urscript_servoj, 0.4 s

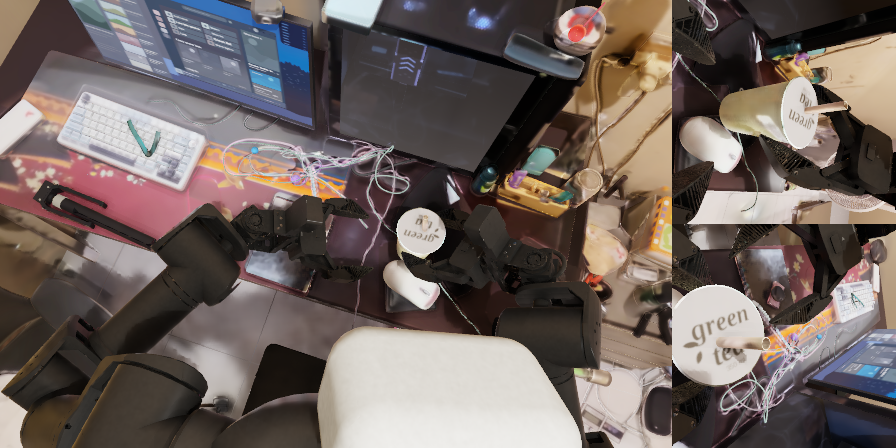R joints -7 -16 24 -126 24 56 67, 401 6 170, 26 72 -65, 94 -34 0, 80. L joints 10 39 -11 -122 13 27 -46, 370 75 151, 30 -82 -48, -94 -35 0, 92. Camera 104 65 1052, 30 9 -95, 30 -95 0
servoj([-0.1182, -0.2794, 0.4261, -2.2016, 0.4180, 0.9757, 1.1667]) # right
rq_move(35) # right
servoj([0.1727, 0.6822, -0.1971, -2.1379, 0.2241, 0.4770, -0.8115]) # left
rq_move(0) # left

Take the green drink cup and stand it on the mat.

rq_move(50) # right
servoj([0.1480, 0.6644, -0.2238, -2.1101, 0.2115, 0.4594, -0.8129]) # left
rq_move(1) # left
